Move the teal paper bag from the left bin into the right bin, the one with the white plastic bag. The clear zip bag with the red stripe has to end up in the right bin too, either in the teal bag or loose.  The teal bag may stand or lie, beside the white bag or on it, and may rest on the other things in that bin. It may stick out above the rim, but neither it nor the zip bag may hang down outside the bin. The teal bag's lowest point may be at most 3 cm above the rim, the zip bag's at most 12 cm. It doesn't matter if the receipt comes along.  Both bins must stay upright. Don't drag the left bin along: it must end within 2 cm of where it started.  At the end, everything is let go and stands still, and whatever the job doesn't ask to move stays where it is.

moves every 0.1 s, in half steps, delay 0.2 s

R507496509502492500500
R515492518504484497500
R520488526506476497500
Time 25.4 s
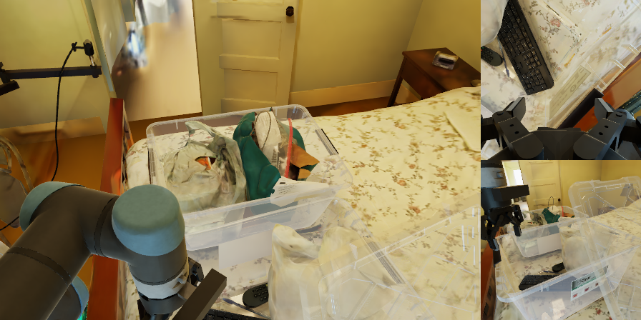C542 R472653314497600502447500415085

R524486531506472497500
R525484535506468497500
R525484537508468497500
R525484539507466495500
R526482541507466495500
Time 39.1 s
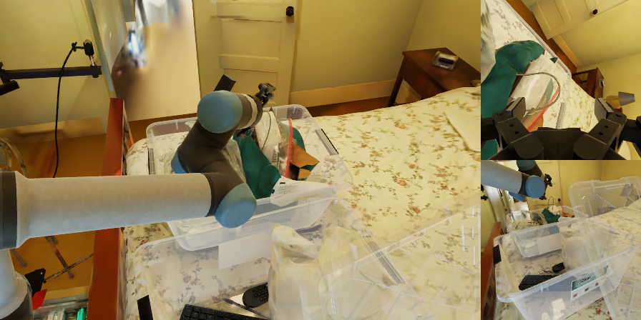C542 R513632443531553579551421533085

R515520532
R512518529
R512518527
R511516525
R511514523500498500500
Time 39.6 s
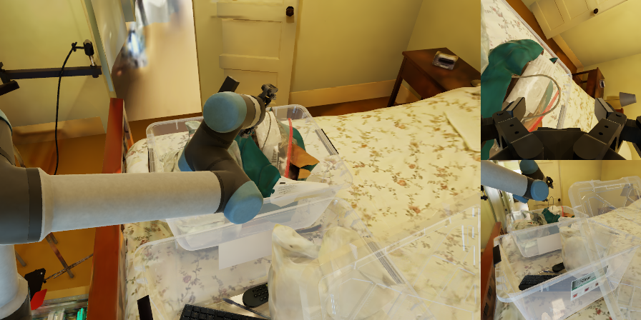C542 R515635447531553579551421533085

R509512521
R509512519
R506510517
R506510515
R506508513
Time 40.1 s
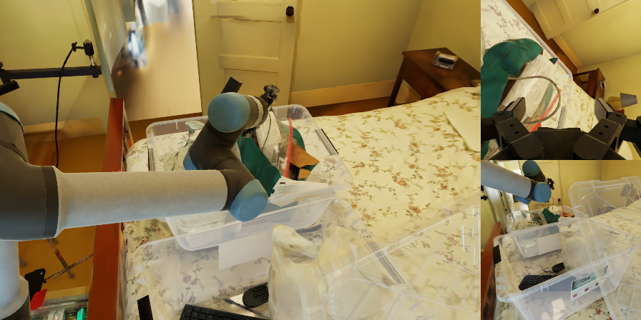C542 R516638450531553579551421534085

R506508511
R506506511
R505506509
R505504509
R503504510
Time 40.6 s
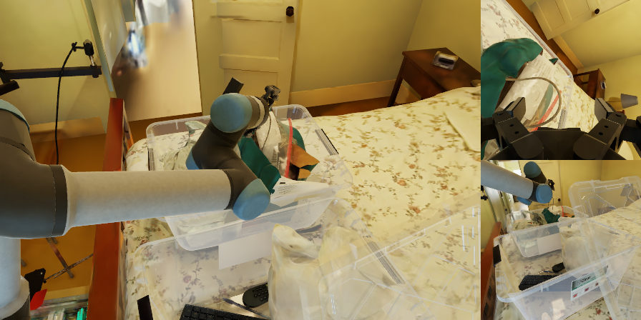C542 R517639452531553579551421534085

R503504510
R503504508
R503504508
R503504508
R503504508
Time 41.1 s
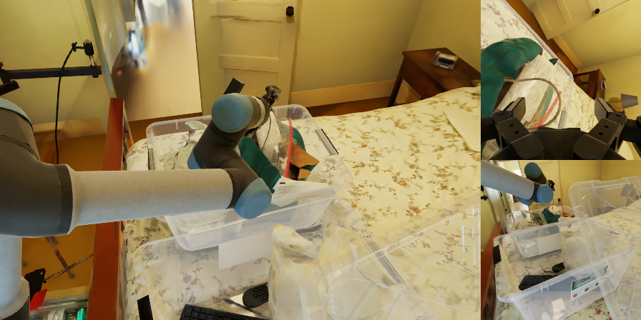C542 R517640453531553579551421534085

R503504508
R505504507
R505504507
R505504507
R503502506
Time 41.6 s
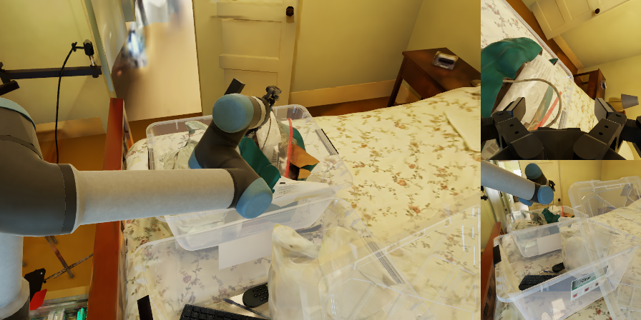C542 R518640454531553579551421534085

R503500504
hold
hold
hold
R500500502500500500460
R500500502500500500460
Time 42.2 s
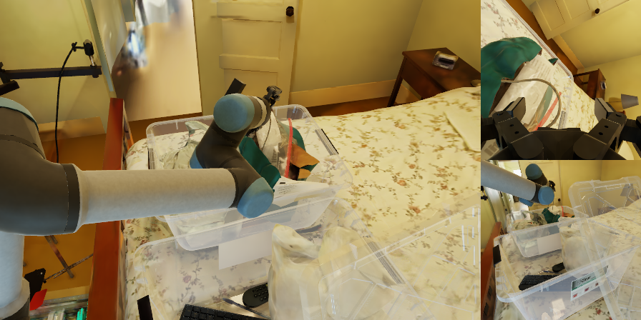C542 R518641455531553579551421534085

R500500500500500500460
hold
R500500500500500500460
R500500500500500500460
R500500500500500500460
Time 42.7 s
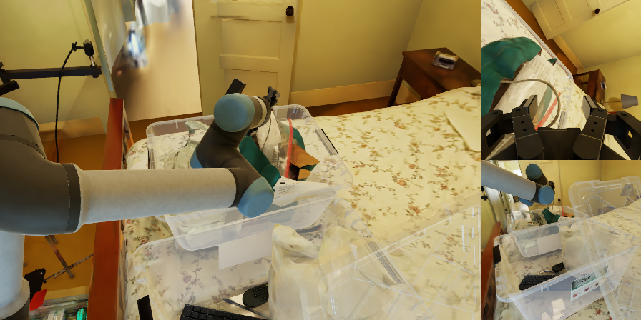C542 R518641455531553579551421534045

R500500500500500500460
R500500500500500500466
R500500500500500500480
R500500500500500500491
R498500500500500500491
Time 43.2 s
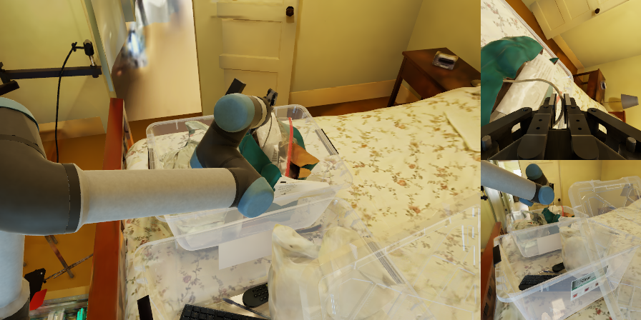C542 R518641455531553579551421534009

R498500500500500500492
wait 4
R497490506
R496480513
R496476517
R498464514
R499458510
R501450506
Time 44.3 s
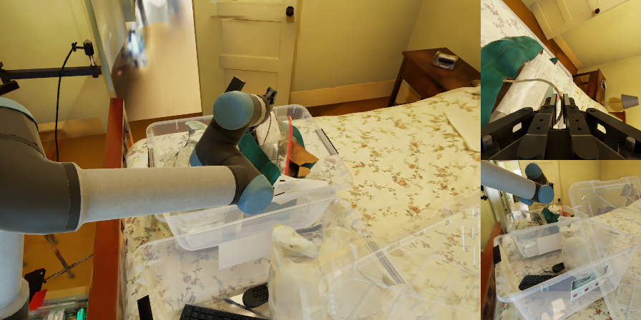C542 R517639456530553579551421534008

R500444502
R500440502
R500438500
R500438500
R500444500
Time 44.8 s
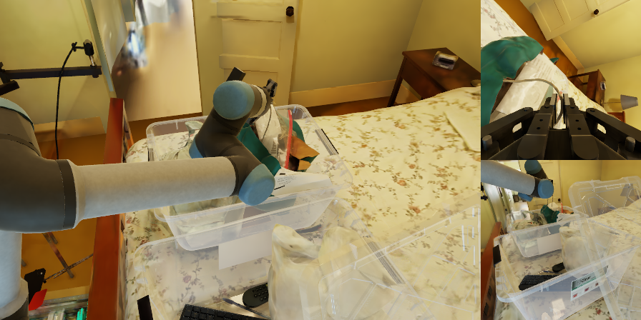C542 R517634457530554579551421534008

R500444500
R500442500
R500440500
R500438500
R500436498
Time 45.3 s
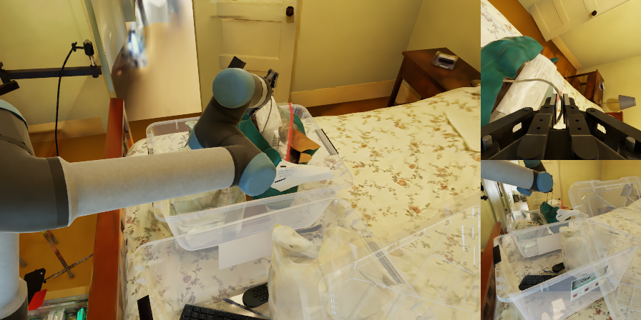C542 R517627457530554579552421534008

R500436498
R500436498
R500442498
R502442498
R502442498
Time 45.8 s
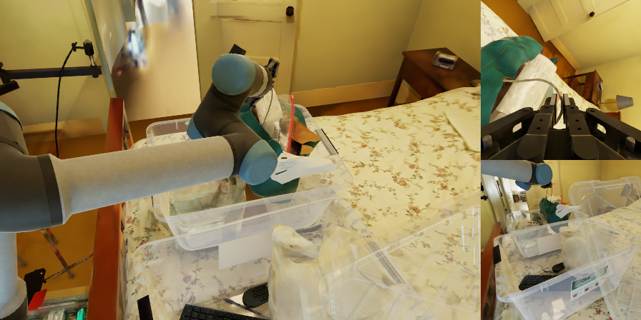C542 R518620457530554579552421534007

R502440498
R500438498
R500436498
R500434498
R500434498
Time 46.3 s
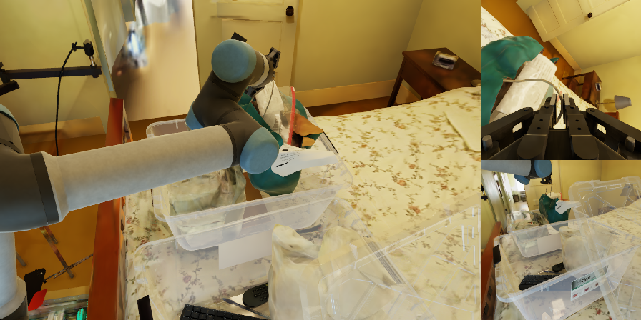C542 R518613458530554579552421534007

R500442498
R500442498500500500493
R500442498
R500440498
R500438498
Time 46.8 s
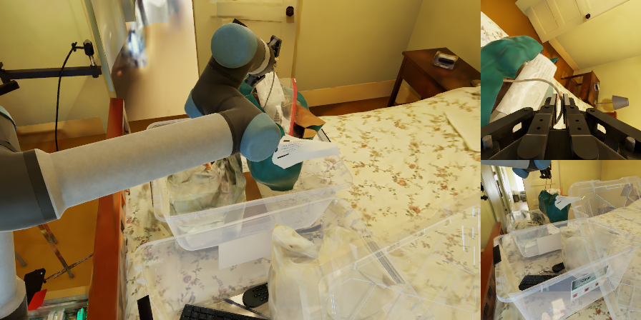C542 R518606458530554579552422534007

R500436498
R500434498
R500434498
R498442498
R498454498
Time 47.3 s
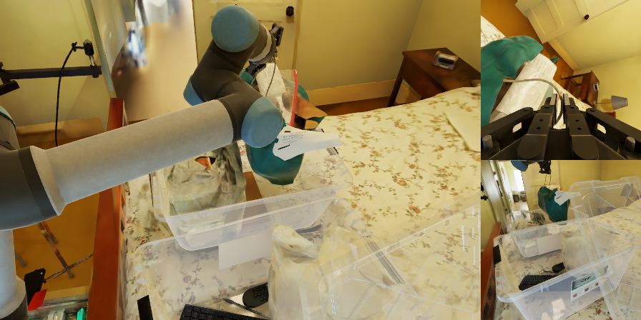C542 R518599458530555578552422535007

R497468496
R497476496
R497482496
R498484498
R500484498
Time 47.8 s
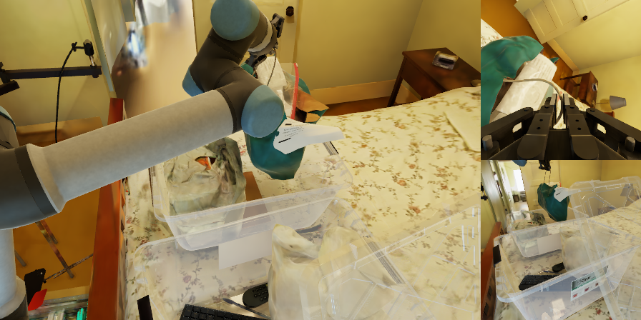C542 R518595458530555578552422535007

R500486498
R500490498
R500494498
hold
hold
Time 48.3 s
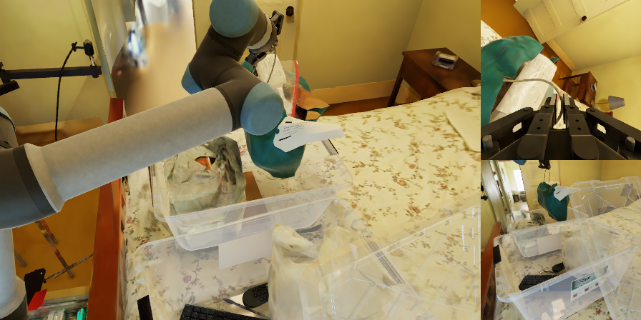C542 R518593458530554579552421534007

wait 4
R500492498
R499480496
R497468494
R497458492
R497452490
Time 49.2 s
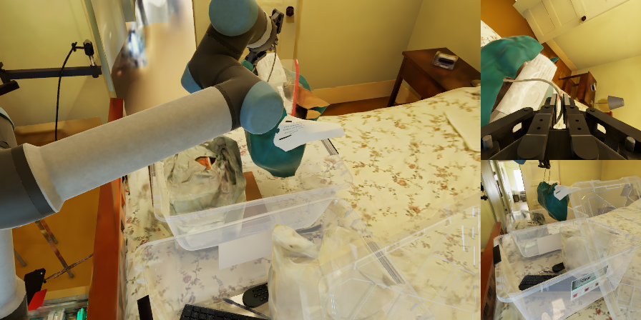C542 R518592457530554579552421534007

R497448490
R497452490
R494454487
R493456481
R491456477
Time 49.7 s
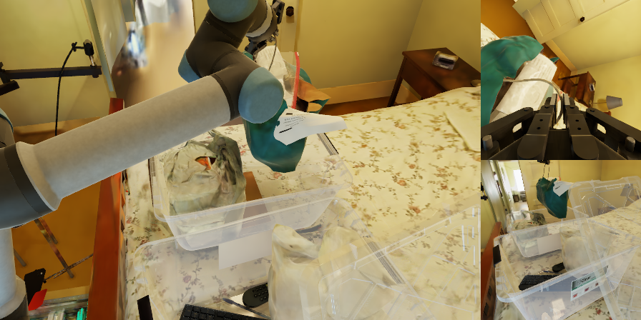C542 R517585456530554579552421534007

R490458473
R490458471
R490458469
R490460471
R489464467
